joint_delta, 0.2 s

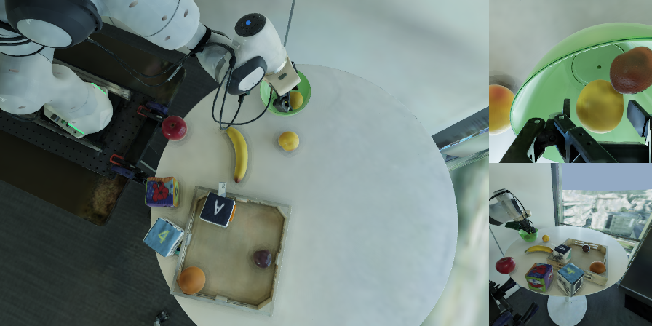R joints 22 26 0 -124 -42 172 55, 586 274 44, 41 6 -91, -14 99 0, 67. Camera 610 -154 977, -8 19 -98, 92 40 0

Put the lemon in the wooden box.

R501509499509500501501460
